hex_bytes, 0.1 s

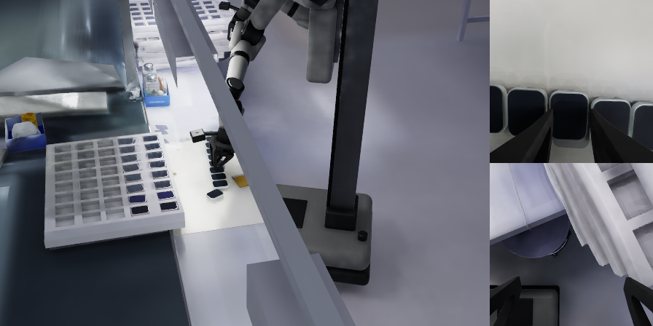R -54 934 2516, -49 86 11, 20 -2 98, 89. L -92 1046 1651, -31 95 -9, -25 1 97, 32. Base. Camera 1079, 0 53 85, 100 0 0

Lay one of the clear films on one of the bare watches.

80080080080080080002E81C7ED7F8811809817AF4800800800
